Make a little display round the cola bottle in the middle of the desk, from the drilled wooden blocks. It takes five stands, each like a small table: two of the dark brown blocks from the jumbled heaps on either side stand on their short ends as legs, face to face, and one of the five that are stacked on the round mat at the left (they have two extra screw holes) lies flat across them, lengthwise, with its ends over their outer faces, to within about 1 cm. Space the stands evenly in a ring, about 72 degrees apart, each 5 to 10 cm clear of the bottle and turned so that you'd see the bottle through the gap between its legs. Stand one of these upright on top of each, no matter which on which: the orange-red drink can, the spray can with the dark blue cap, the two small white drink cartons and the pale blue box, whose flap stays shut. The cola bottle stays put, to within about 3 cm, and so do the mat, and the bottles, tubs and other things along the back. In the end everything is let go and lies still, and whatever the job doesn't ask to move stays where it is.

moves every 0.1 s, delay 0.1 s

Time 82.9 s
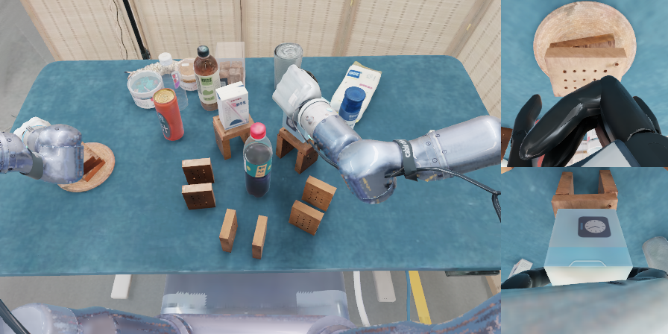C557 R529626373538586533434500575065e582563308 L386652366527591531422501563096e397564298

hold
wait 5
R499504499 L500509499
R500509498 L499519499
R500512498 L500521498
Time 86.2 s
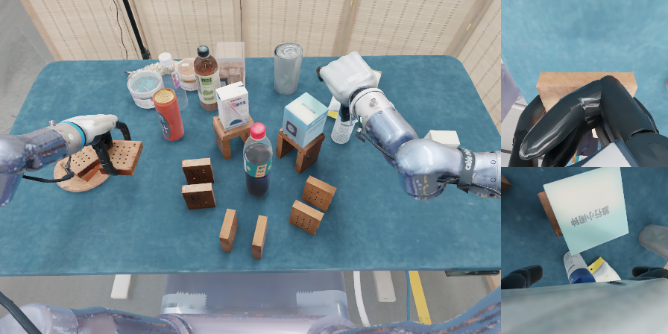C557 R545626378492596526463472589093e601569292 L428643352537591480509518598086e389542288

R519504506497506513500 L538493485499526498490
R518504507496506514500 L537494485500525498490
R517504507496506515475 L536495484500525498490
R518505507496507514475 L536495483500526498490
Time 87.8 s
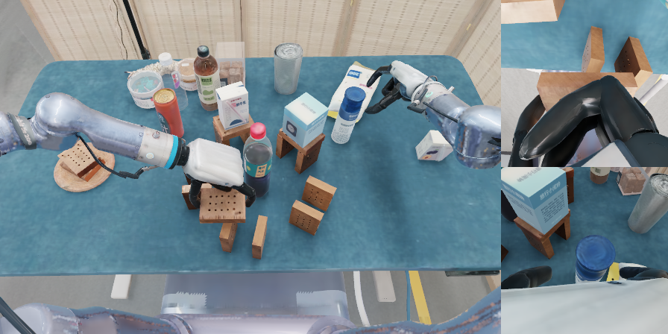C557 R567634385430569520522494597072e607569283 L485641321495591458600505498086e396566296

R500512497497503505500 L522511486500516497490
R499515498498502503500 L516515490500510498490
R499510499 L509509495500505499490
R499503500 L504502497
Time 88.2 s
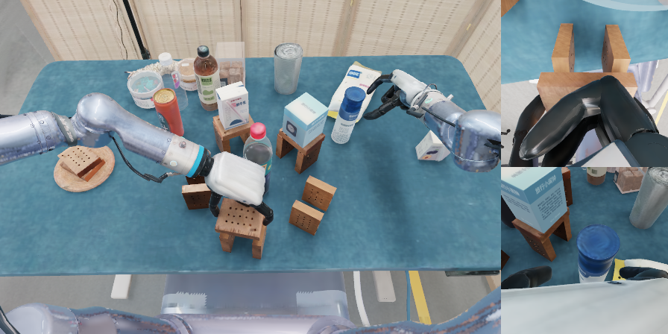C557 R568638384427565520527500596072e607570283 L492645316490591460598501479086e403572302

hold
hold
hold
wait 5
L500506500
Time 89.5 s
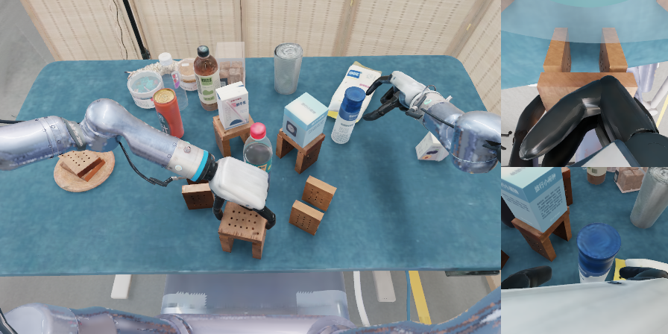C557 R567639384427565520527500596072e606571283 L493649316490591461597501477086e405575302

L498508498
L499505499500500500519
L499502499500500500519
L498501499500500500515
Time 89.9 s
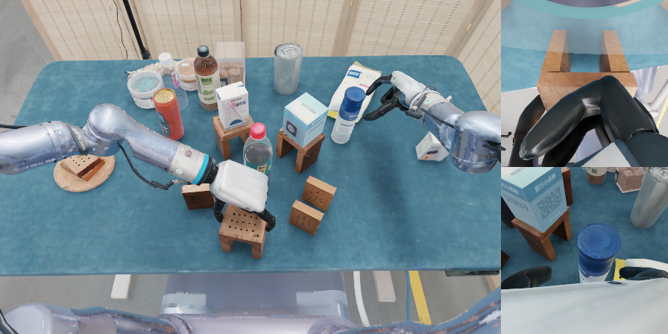C557 R567639384427565520527500596072e606571283 L493651316490591461597501477090e406577302

L498501499500500500505
hold
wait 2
L495488503501498501500
L492475506502496502500
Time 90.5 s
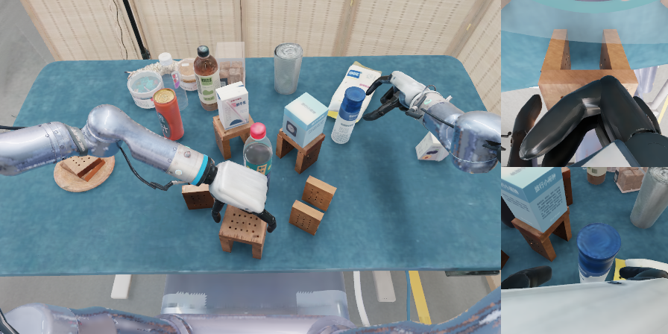C557 R567639384427565520527500596072e606571283 L492649315490591460598501478096e403574300

L476474519508488505500
L463479528512482508500
L451489534514479511500
L447495534514479511500
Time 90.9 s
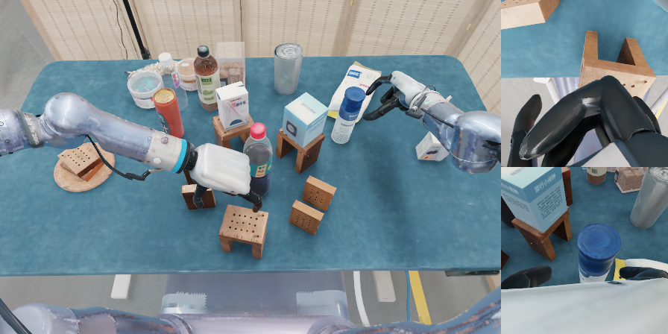C557 R567639384427565520527500596072e606571283 L481640324489595470599511500096e394560295

L443500533514478511500
L442502533514478510500
L440504533515479510500
L439505532515479509500
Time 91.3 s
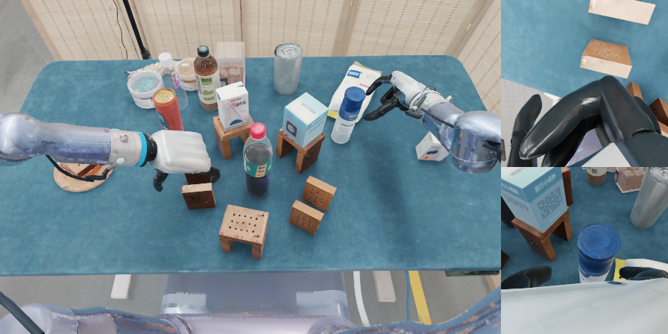C557 R567639384427565520527500596072e606571283 L461640335484597483593521530096e388547288

L439506530514480508500
L439507530514480507500e500496499
L439509528513480506500e497507497
L440508529514483506500
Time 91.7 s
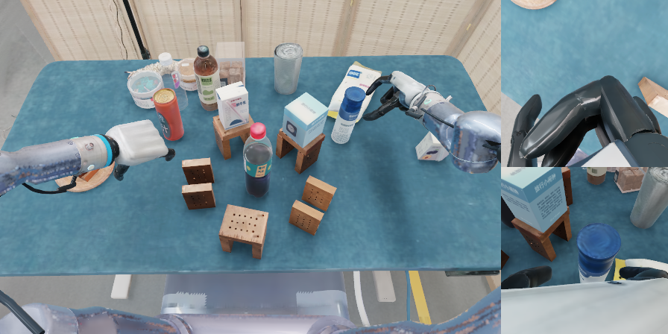C557 R567639384427565520527500596072e606571283 L436643347476597496578522559096e387543285

L440511526512483504500
L440512524512484503500
L441512525512485502500
L442512525512486502500e498531494
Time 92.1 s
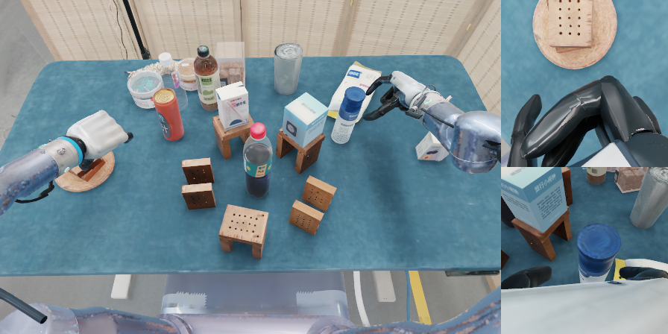C557 R567639384427565520527500596072e606571283 L411647358469595508560513579096e384553281

L448514522511488502500e502531498
L454516519510490503500
L470519511506493502500
L484520506503496501500
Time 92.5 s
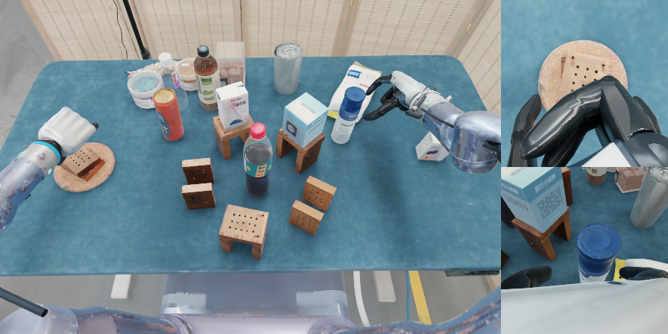C557 R567639384427565520527500596072e606571283 L388654368463592516544502590096e385566279

L496512503
L500504501
hold
hold
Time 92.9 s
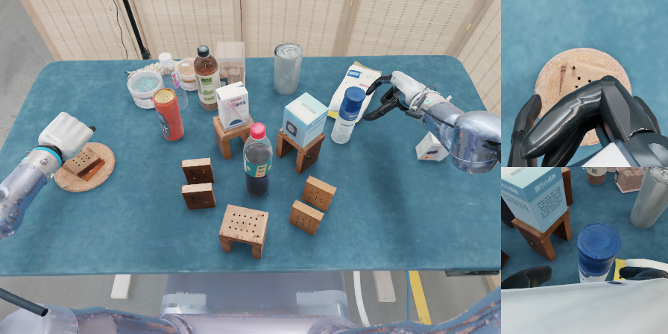C557 R567639384427565520527500596072e606571283 L387657368463591517543501590096e387572280

hold
L501510501
L501520501
L502522499
L503517499
L502512500
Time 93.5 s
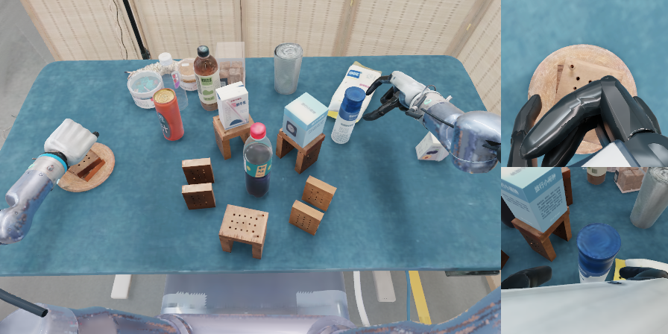C557 R567639384427565520527500596072e606571283 L387664368463591517543501590096e389576280

L502510500
L501505501500501500460
L501502500500501500460
L501500500500500500460
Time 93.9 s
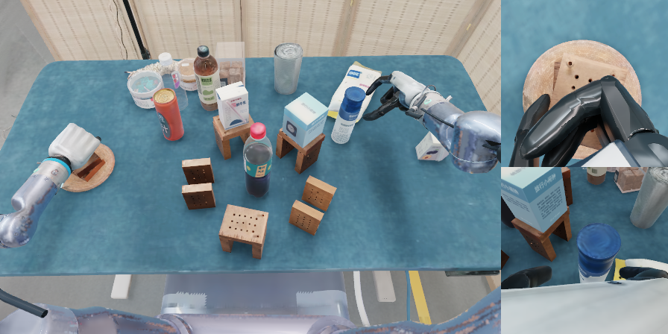C557 R567639384427565520527500596072e606571283 L387667368463592517544501590071e390579281

L501500500500500500460
L501500500501500500460
L500500500501500500460
L504490498500501500490
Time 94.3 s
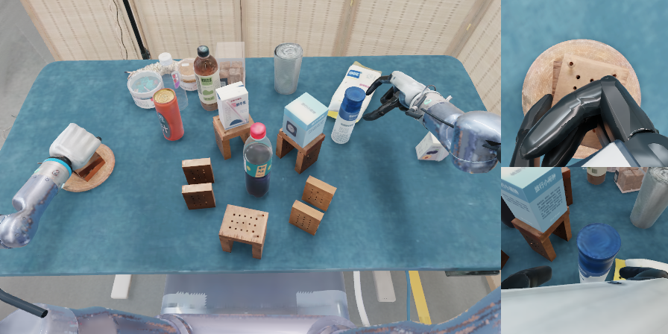C557 R567639384427565520527500596072e606571283 L388667368463591517544500590071e390579280

L507479496500502500490
L523472490500507499490
L536472482500511499490
L548477477500514499490
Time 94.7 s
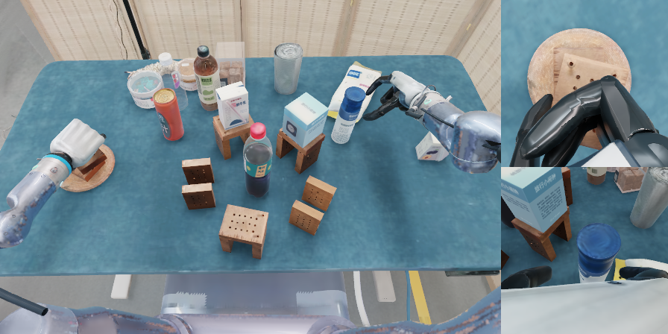C557 R567639384427565520527500596072e606571283 L399658364467592520553500585071e386571279

L550482475500515500490
L553484474499516500490
L554484474499516499490
L555485475500516499490
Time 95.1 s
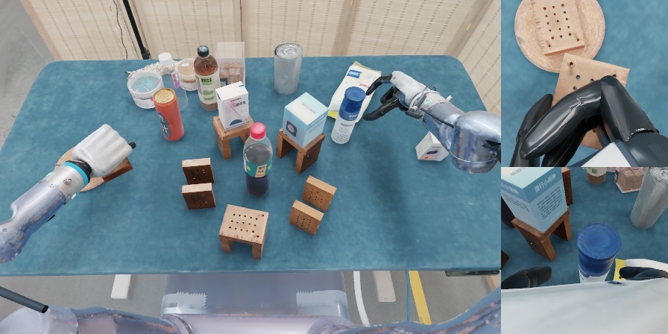C557 R567639384427565520527500596072e606571283 L418652355472593525569501573071e384565277

L556486475500517499490
L557486476499517499490e503491511
L557486476499517499490e505492514
L558488476499517499490
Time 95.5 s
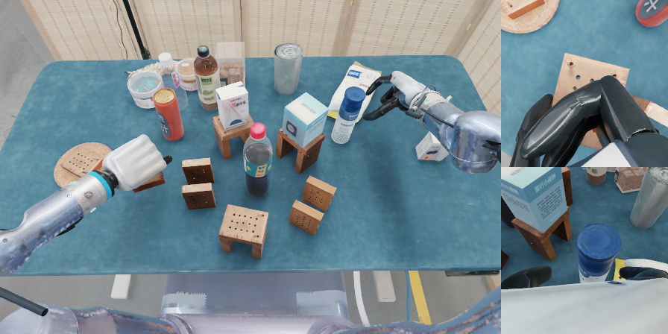C557 R567639384427565520527500596072e606571283 L445645343481593531586500552071e384561280

L558489476500517499490
L560491475500517498490
L561492475499517498490
L561494474499518498490
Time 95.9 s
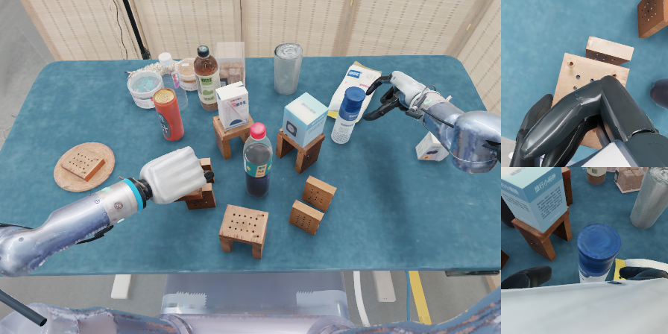C557 R567639384427565520527500596072e606571283 L465642335489593534595500532071e387562286

L561494474500518497490
L562495477501518497490
L564496479501518497490
L565497488501517499490
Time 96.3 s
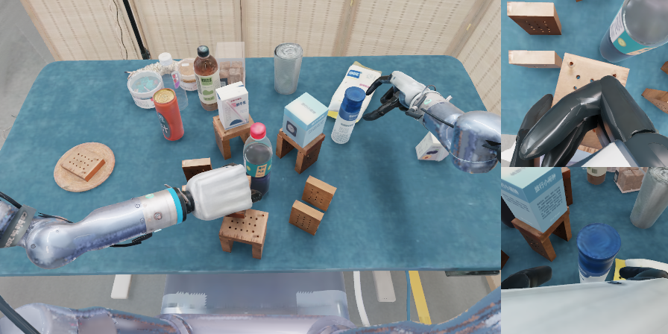C557 R567639384427565520527500596072e606571283 L493640325502593536600496504071e398567298

L566498494502517500490e547505538
L566500505503516500490
L566502512503515501490
L555505516504512502490
